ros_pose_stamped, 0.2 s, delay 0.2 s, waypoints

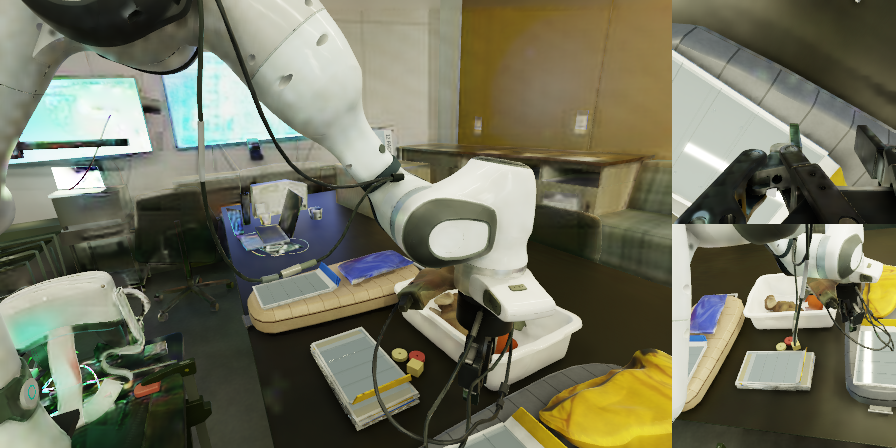R 634 -139 141, -3 2 -100, 85 52 -1, 45. Camera 299 -452 546, 34 89 -29, 92 -38 -7
pose: {position: {x: 0.6338, y: -0.1388, z: 0.1405}, orientation: {x: -0.490, y: -0.872, z: -0.003, w: 0.018}}
gripper: {position: 0.0455}

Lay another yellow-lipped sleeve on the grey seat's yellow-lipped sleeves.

pose: {position: {x: 0.5941, y: -0.0793, z: 0.1316}, orientation: {x: -0.295, y: -0.955, z: 0.003, w: 0.001}}
gripper: {position: 0.0456}
